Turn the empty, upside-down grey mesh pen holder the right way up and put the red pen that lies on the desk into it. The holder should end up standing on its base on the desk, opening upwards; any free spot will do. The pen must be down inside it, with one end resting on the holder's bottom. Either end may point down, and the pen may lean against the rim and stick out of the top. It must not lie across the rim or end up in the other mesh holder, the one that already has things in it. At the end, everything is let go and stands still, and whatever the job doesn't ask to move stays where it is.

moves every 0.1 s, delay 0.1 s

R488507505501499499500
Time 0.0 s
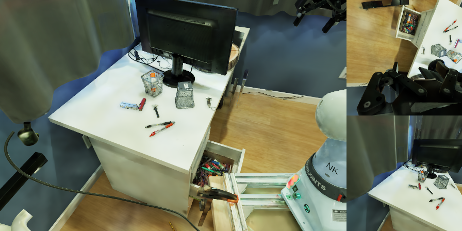C544 R602563405483598514402482509088e606500276

R476514511502499499500
R465521516503498498500
R458524518503499498500
R456525518503499498500
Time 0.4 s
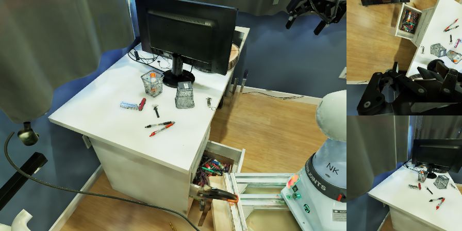C544 R596566408485598516402484507088e606499277

R457524519504499499500
R458524519504499499500
R459524519504499499500
R458524518503499499500
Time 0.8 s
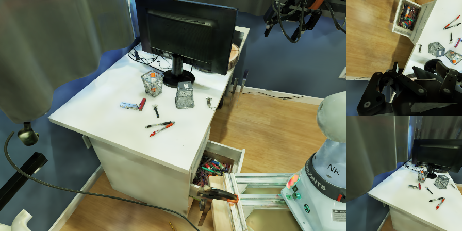C544 R584574413488597519401486504088e606496282

R458524518503499499500
R457524519503499500500
R458524519503499500500
R458525519503499500500
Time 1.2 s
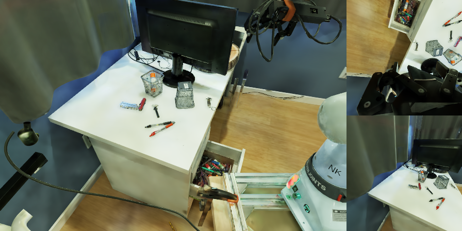C544 R572581418489597523401489501088e604493289

R458526519503500499500
R457525519503500499500
R458526520502499499500
R459525521502499499500
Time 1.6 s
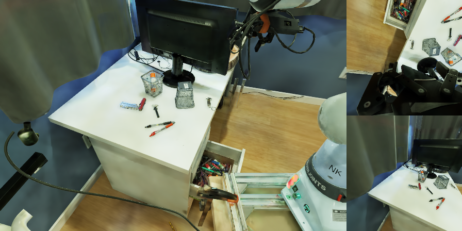C544 R560589423491596526400490499088e601490298

R460525523502499498500
R462526524503499498500
R463528525503499497500
R464529525503499497500
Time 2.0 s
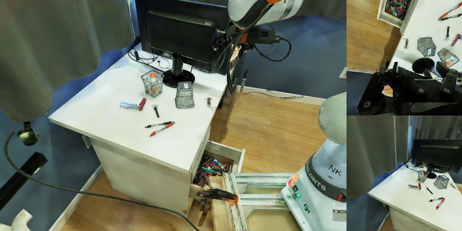C544 R548597427491595529400492497088e598488310

R465530525503499498500
R465531525503499498500
R465532525
R466534525502499499500
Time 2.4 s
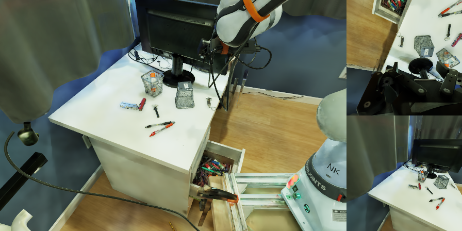C544 R538606432494594532400495495088e594488324

R466535524502499500500
R467537524502500500500
R467538523502500500500
R466539523502500500500
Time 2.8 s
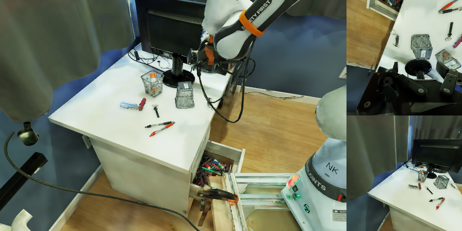C544 R530617436496594535400498493088e593491340

R467537522
R474528518501500500500
R478524517502500500500
R483519516
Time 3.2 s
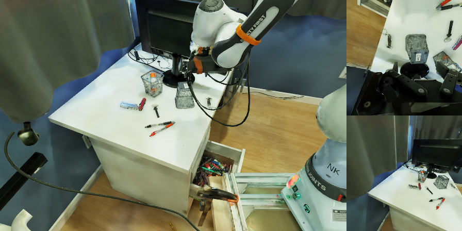C544 R522627440495593535400498492088e592496355

R485516515503500498500
R487514513503500498500
R489512512502500498500
R492510511502500498500
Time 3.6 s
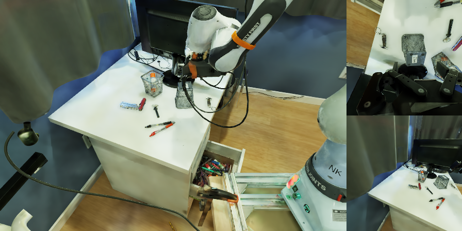C544 R517632442494593536400498491088e590500361

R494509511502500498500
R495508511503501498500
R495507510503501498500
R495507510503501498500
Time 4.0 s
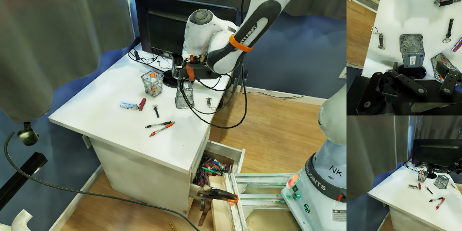C544 R515635443494593537400498491088e588502364

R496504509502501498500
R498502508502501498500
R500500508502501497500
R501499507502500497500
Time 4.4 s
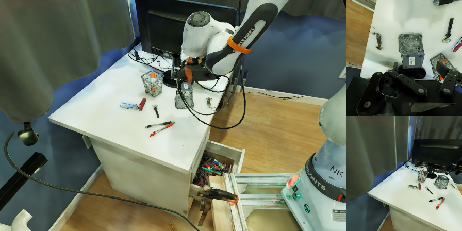C544 R514637443494593537400498491088e587504366

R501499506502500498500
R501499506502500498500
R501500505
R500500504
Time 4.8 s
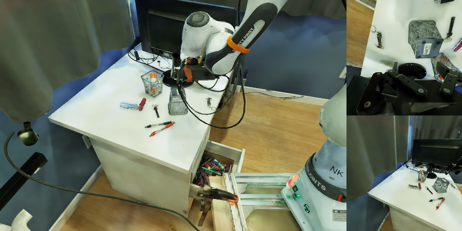C544 R514637444496592538400499491088e587504366

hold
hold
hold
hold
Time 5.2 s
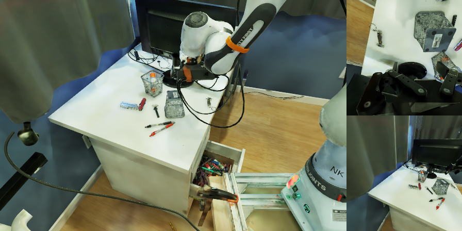C544 R514637445496592539400500491088e586504366

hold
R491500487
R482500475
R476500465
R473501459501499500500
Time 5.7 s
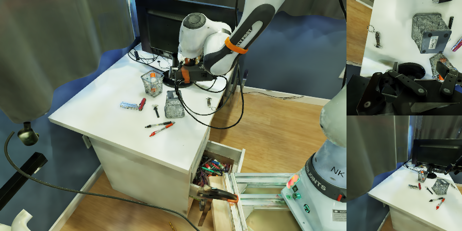C544 R512637444496592539400500491088e586504366

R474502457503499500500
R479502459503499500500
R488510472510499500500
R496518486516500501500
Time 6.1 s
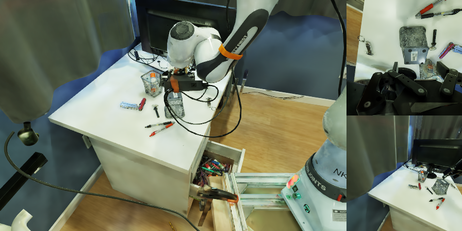C544 R501638432495591540401499489088e581504363

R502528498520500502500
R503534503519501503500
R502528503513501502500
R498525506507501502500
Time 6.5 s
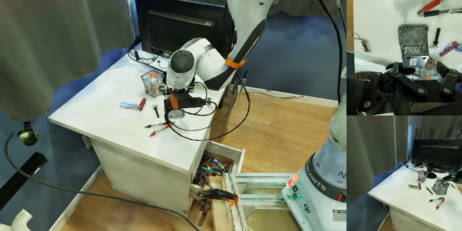C544 R501646430494580560401501489088e573507363

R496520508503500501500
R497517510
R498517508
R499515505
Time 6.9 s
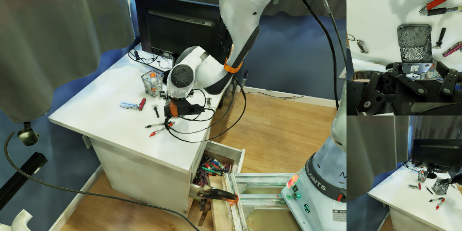C544 R500651433494576564401501489088e570511365

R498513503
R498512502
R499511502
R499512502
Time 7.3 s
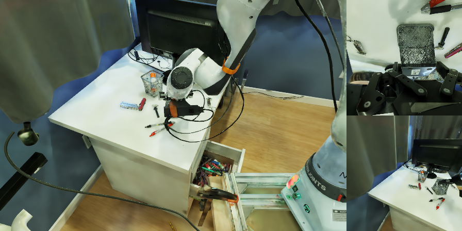C544 R500654436494576565401501489088e568514368

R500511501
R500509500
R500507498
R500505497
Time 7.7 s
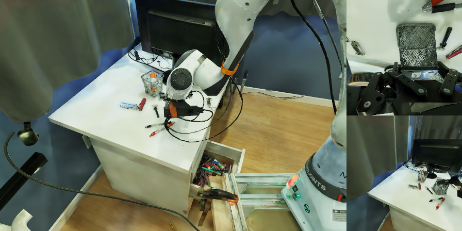C544 R500656437494576565401501489088e568516369

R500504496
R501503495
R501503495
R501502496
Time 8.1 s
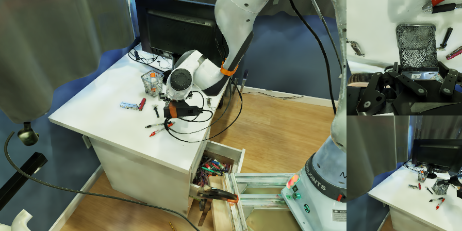C544 R500657437494576564401501489088e568516369

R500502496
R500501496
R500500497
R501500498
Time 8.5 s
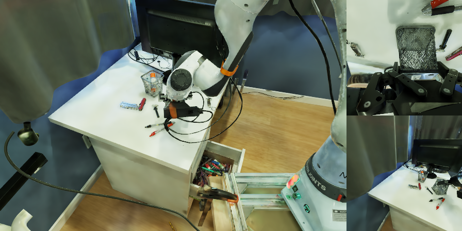C544 R499657437493577564401500489088e567516369

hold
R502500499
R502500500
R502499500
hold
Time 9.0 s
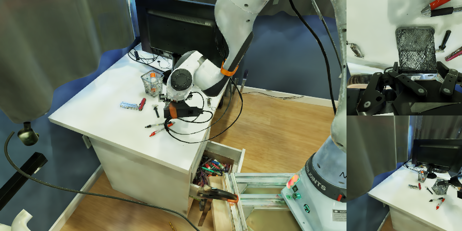C544 R499657436493577563401500489088e568516369

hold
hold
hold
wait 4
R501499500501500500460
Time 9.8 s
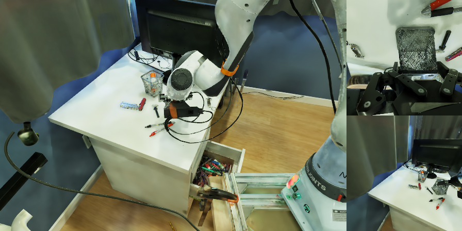C544 R499657436493577563401500489088e568516370

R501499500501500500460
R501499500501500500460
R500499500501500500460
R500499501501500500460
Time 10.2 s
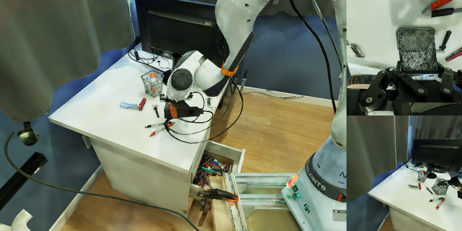C544 R500657436493577563401500489075e568516370

R500499501501500500460
hold
hold
hold
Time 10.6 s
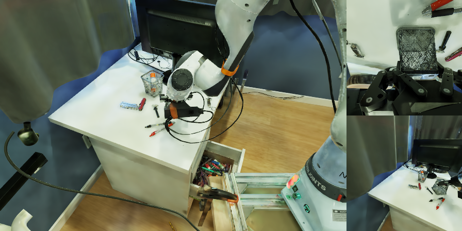C544 R500657436493577563401500488075e568516370

hold
R500488501497497500490
R500477502493492499490
R500474502488486498490
R502475503484482497490
R503481504482480496490
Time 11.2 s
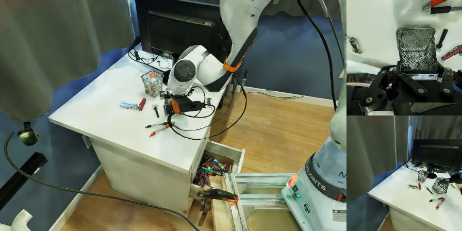C544 R499653437489581558402501480075e571514369

R502487503482478495490
R499493502483479495490
R496496500487483496490
R495497499487482496490
